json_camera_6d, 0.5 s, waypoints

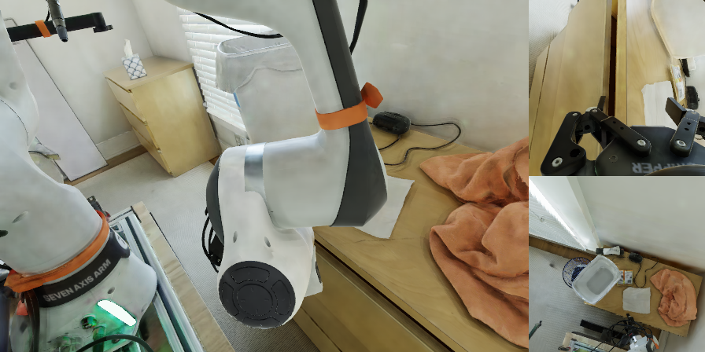R 68 77 554, 22 -8 97, 43 -89 -17, 88. Camera 423, -15 -78 -61
{"arm": {"position": [0.068, 0.077, 0.554], "rotation": [-0.875, -0.456, 0.160, 0.430, -0.886, -0.171], "gripper": 0.088}}

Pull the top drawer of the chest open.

{"arm": {"position": [0.069, 0.078, 0.555], "rotation": [-0.878, -0.453, 0.157, 0.426, -0.887, -0.178], "gripper": 0.088}}
